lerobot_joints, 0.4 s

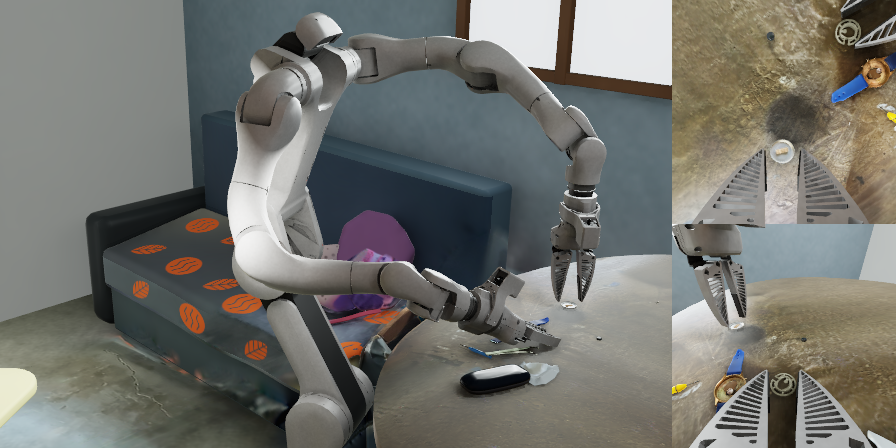R joints -73 -30 -7 -101 11 -26 44, 563 -89 12, 55 69 -47, 77 -63 -2, 36. L joints -28 6 130 -55 -71 54 -45, 578 109 30, -2 1 -100, -90 -43 1, 43. Camera 785 -1754 819, -36 87 -33, 92 39 0
{"right_j1.pos": -73.1, "right_j2.pos": -29.5, "right_j3.pos": -6.8, "right_j4.pos": -101.3, "right_j5.pos": 10.5, "right_j6.pos": -25.6, "right_j7.pos": 43.9, "right_grip.pos": 30, "left_j1.pos": -28.1, "left_j2.pos": 6.4, "left_j3.pos": 130.0, "left_j4.pos": -54.9, "left_j5.pos": -71.2, "left_j6.pos": 54.1, "left_j7.pos": -44.6, "left_grip.pos": 36}

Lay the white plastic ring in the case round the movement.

{"right_j1.pos": -73.0, "right_j2.pos": -29.5, "right_j3.pos": -6.8, "right_j4.pos": -101.1, "right_j5.pos": 10.4, "right_j6.pos": -25.4, "right_j7.pos": 44.0, "right_grip.pos": 26, "left_j1.pos": -28.1, "left_j2.pos": 6.4, "left_j3.pos": 130.0, "left_j4.pos": -54.9, "left_j5.pos": -71.2, "left_j6.pos": 54.1, "left_j7.pos": -44.6, "left_grip.pos": 37}
